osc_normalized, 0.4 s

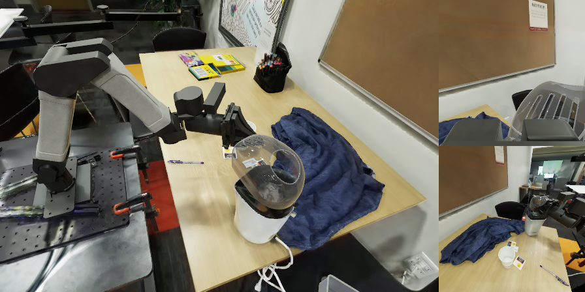R 528 -163 275, 76 -63 15, -62 -78 -8, 1. Camera 252 -480 662, 31 62 -72, 92 -38 7

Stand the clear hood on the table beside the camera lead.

[0.022, -0.003, 0.007, 0.002, 0.024, -0.003, 1.00]
